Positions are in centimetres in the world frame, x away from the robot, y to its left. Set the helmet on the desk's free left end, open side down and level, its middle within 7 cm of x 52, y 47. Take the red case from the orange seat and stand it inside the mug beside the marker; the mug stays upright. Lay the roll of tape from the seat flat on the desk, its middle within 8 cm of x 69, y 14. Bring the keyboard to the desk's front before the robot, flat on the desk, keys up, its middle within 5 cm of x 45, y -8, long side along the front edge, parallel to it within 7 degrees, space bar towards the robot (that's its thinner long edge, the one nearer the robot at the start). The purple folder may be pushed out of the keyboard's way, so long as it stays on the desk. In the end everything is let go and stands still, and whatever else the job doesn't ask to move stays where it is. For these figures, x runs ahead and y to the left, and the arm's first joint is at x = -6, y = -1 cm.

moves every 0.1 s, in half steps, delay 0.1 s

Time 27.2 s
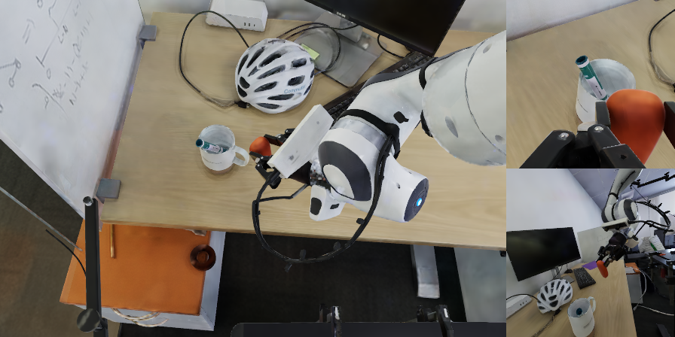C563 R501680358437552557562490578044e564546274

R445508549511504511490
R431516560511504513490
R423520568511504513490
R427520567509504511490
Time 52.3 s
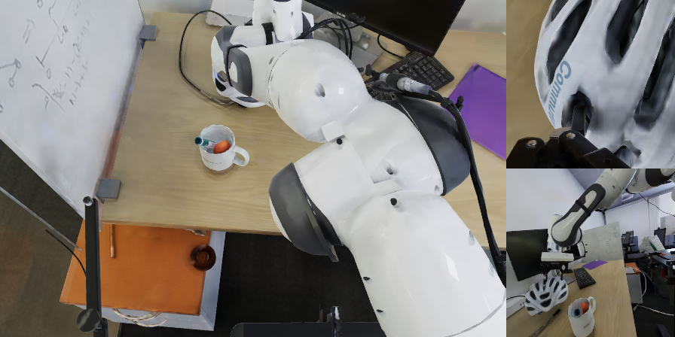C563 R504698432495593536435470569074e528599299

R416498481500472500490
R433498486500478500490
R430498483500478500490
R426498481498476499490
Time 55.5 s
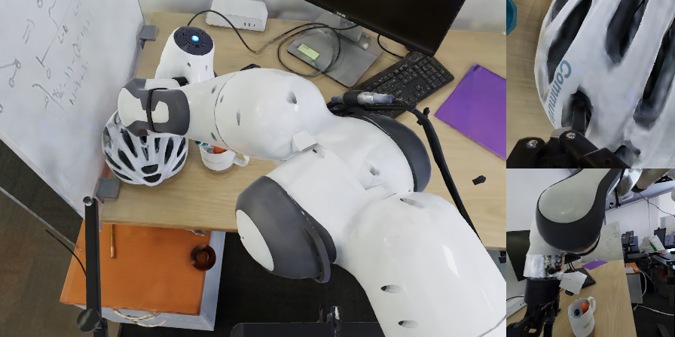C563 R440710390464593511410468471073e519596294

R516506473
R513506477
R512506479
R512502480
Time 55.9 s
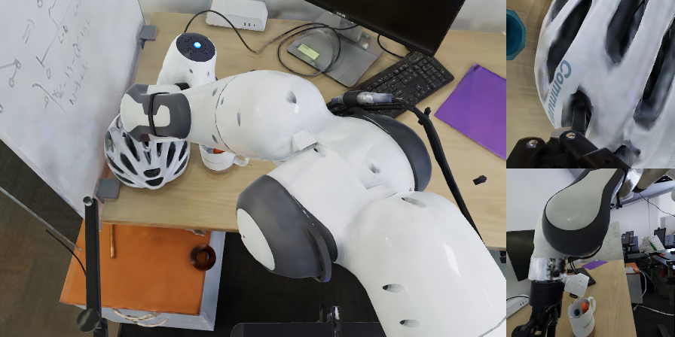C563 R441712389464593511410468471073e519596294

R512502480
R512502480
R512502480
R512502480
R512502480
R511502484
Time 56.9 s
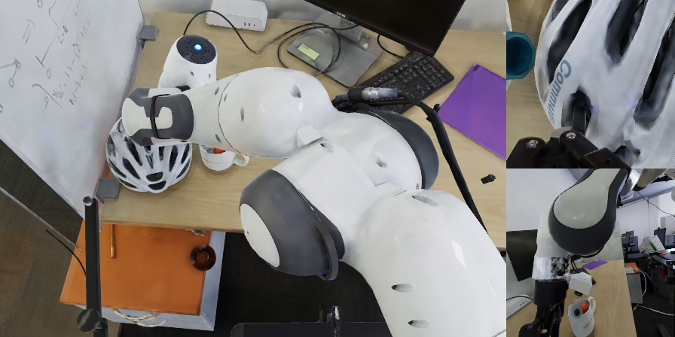C563 R442712386465593510410470469073e520594294

hold
hold
hold
hold
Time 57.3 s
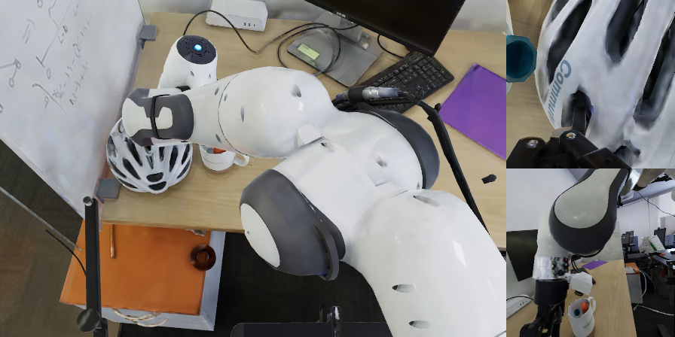C563 R443712386465593510410470469073e520593294

hold
hold
hold
hold
R499502504500500500514
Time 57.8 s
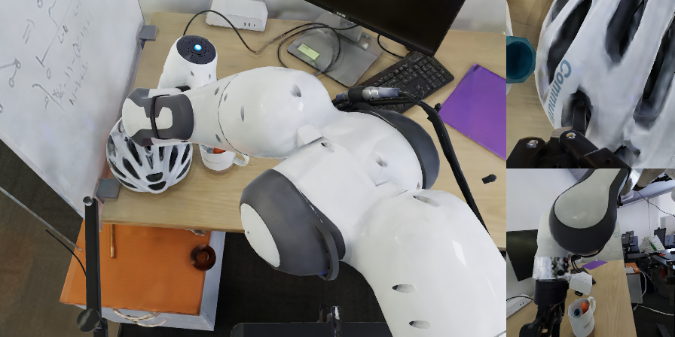C563 R443712386465593510410470470073e520593294

R499502504500500500507
R499502504500500500507
hold
hold
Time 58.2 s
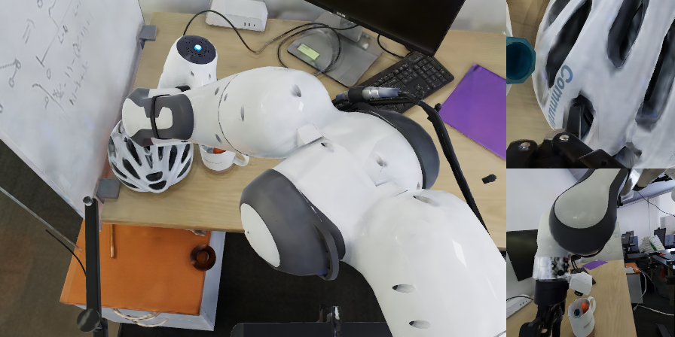C563 R443712386465593510409469470080e520593294

hold
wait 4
R507478498
R516456496
R527424491
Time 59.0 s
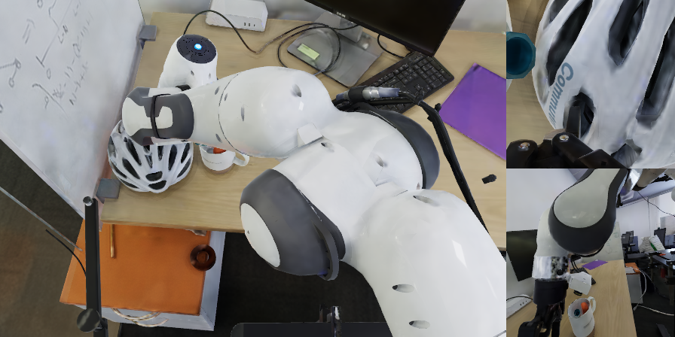C563 R443711387465593511410469470080e520593294

R540398484
R538414475
R534440468
R525470463495496496500
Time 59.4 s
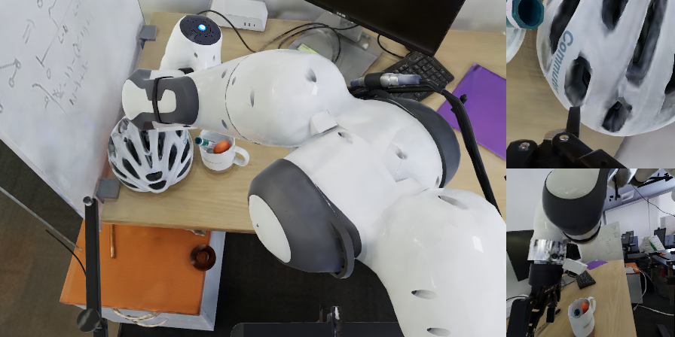C563 R445701389464593512410469471080e522587293

R518490464
R515496469
R514496473
R513494477
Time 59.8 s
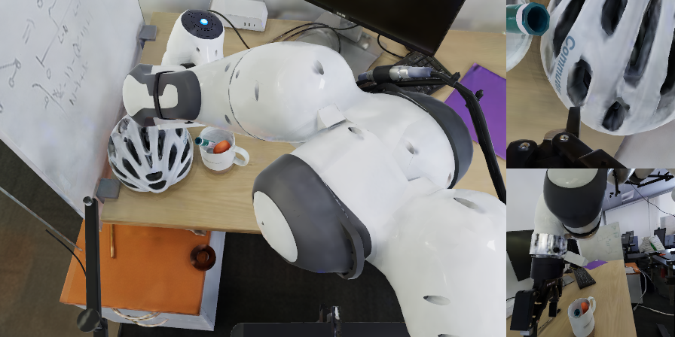C563 R446699387465593511409469471080e523583292

R510496480
R508500486
R505504491
R502504499
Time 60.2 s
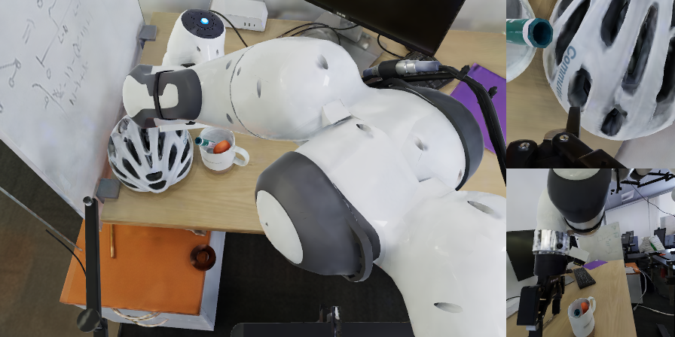C563 R447698385466593509409470470080e523580291

R499504504
R496502505
R494502507
R495502505
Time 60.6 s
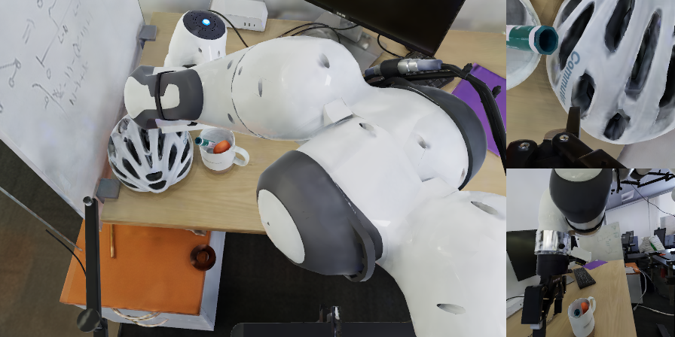C563 R448698384466594509409470470080e524580291

R493502504
R493502504
R493502504
R495502505
R495502505
R496502505
R497504503
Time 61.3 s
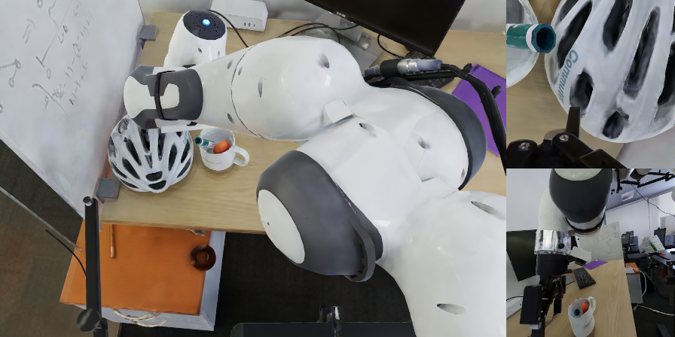C563 R448698384466594509410470470080e524580291

R504490478502502501507
R512478451501504498507
R521466425501506496505
R525462424499504496500
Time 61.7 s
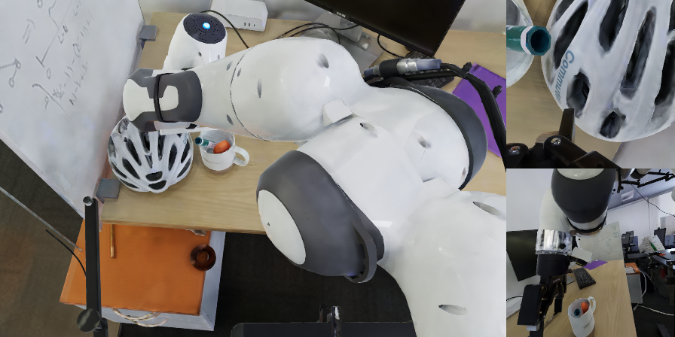C563 R447698383465593511410469470087e524578290

R535460410499510489500
R545466398498518485500
R554472388497524481500
R550476404499522483500
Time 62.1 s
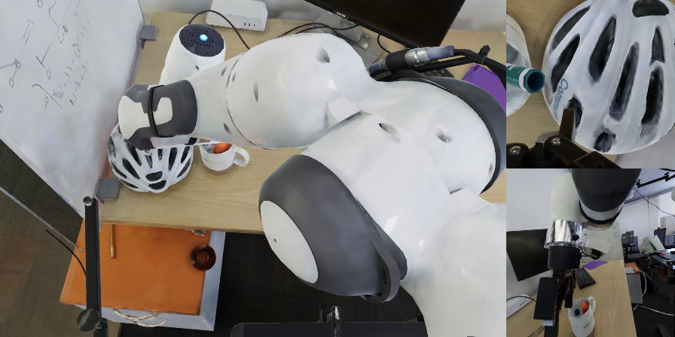C563 R449695373468594512408472474087e523570285

R554476405499524481500
R558476404499526481500
R564476397500530477500
R555476414499524481500
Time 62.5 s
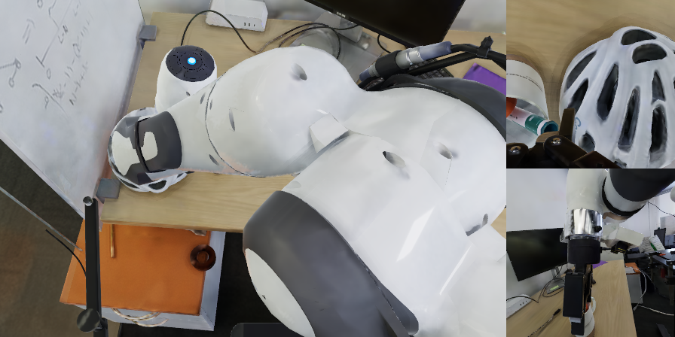C563 R454694361476596514404478484087e520562276

R554478409501524482500
R555480407501526482500
R561486401502528478500
R550484416501524482500
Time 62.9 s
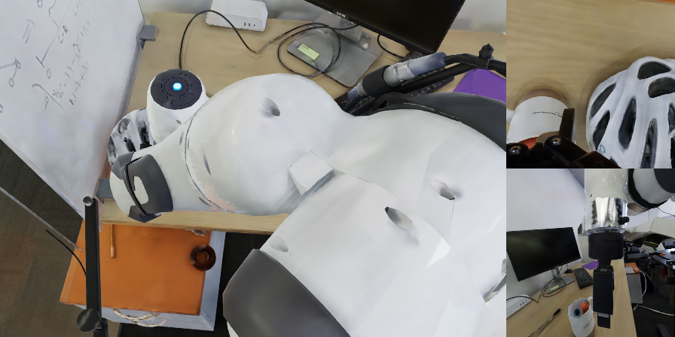C563 R459694350486598515401487495087e517557267

R545496415502524484500
R544508417502526484500
R549522414503528482500
R540516430504522485500
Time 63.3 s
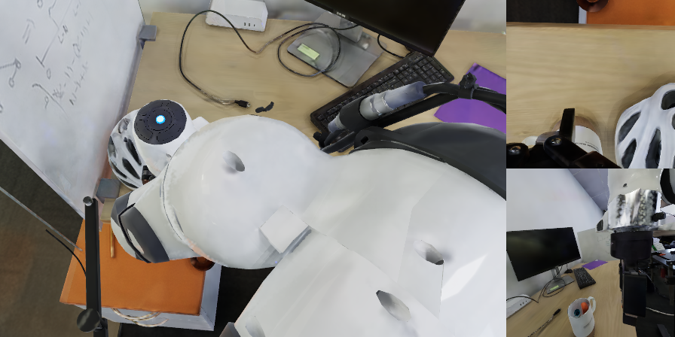C563 R463696338496599516400495506087e514554258

R534530439506520487500
R530544446506520487500
R529562450506522485500
R525554463508518488500
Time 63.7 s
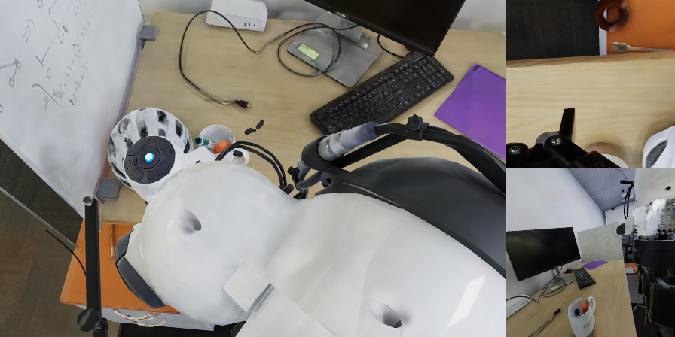C563 R467702327504599516401501515087e509555252

R518562472507516490500
R514570479509514490500
R512580480509516490500
R506566487508514492500
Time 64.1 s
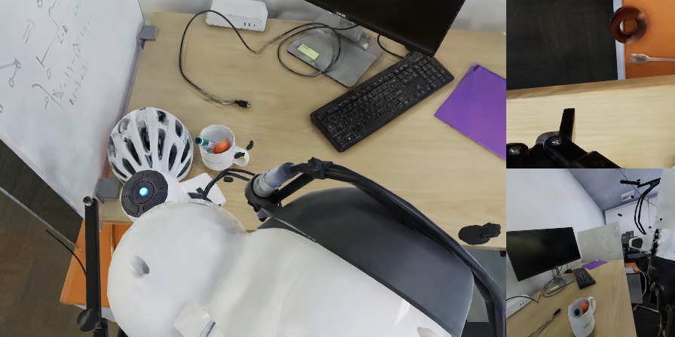C563 R469711322509598517402505521087e503559250

R498572491508512494500
R491578495508512494500
R488588497507514496500
R488574499505512495500
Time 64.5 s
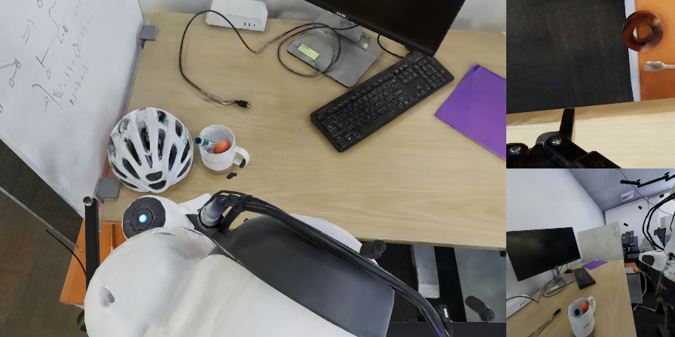C563 R471721319514597520404509526087e497567249

R486580498507512496500
R484584500507512496500
R482592497507514498500
R484578500507512498500
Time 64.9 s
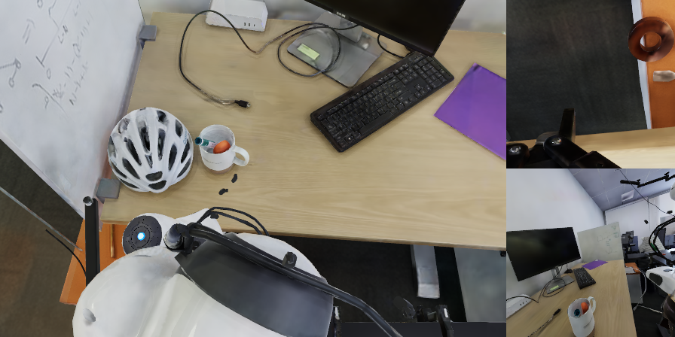C563 R470735317518596521405511530087e490579249

R483582501509510498500
R482586505509510498500
R480594505509512498500
R480578505509510498500
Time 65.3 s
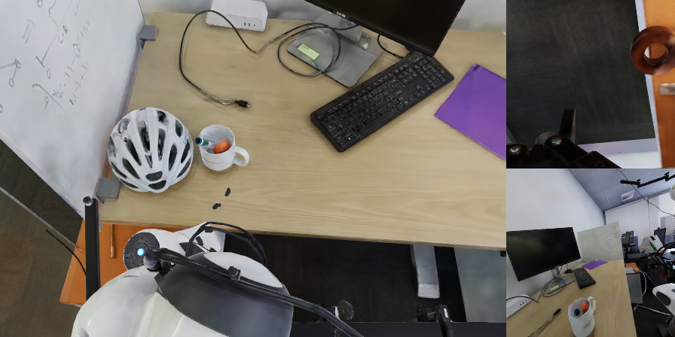C563 R470745316520596522407511534087e486588248

R478582512511510499500
R474586518513510499500
R471590521514510502500
R475576522514510502500
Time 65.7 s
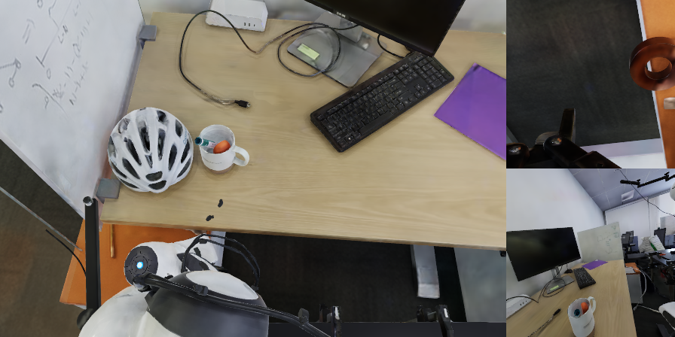C563 R468759316521595524408511538087e483602247

R474564534516508502500
R472548542518506503500
R471538546517504505500
R471530544515502504500
